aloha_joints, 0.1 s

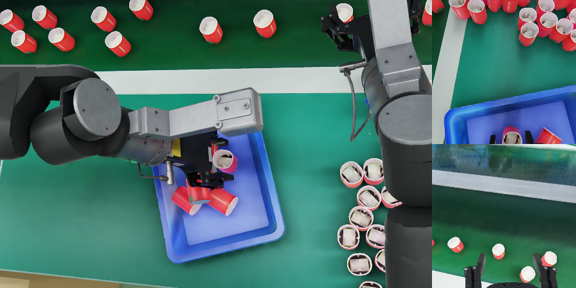R joints -8 13 2 -125 10 61 6, 470 -206 141, 81 16 -57, 18 -98 -2, 70. L joints -75 34 106 -113 -74 53 5, 301 -12 34, 7 -33 -94, -99 -17 -1, 45. Camera 158 -199 707, 23 27 -93, 9 -96 -26
[-1.309, 0.592, 1.852, -1.975, -1.283, 0.919, 0.096, 0.64, -0.134, 0.224, 0.032, -2.181, 0.180, 1.056, 0.110, 1.00]

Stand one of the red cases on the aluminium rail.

[-1.316, 0.570, 1.876, -1.954, -1.289, 0.906, 0.091, 0.22, -0.134, 0.224, 0.032, -2.181, 0.180, 1.056, 0.110, 1.00]
